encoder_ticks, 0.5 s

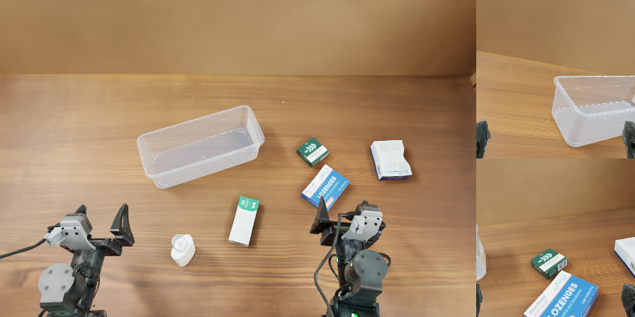R joints -8 20 1 13 -6 6, 263 -273 163, 99 -5 -13, -6 -99 -11, 93. L joints 1 1 2 -5 6 -12, 242 238 176, 99 -6 -9, -4 -97 22, 93. Camera -17 -37 903, 47 -1 -88, 0 -100 1
1952,2280,2055,2193,1974,2114,93,2063,2056,2067,1988,2115,1908,93

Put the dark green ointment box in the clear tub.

1856,2826,2317,2229,1706,1922,93,2063,2056,2067,1988,2115,1908,93
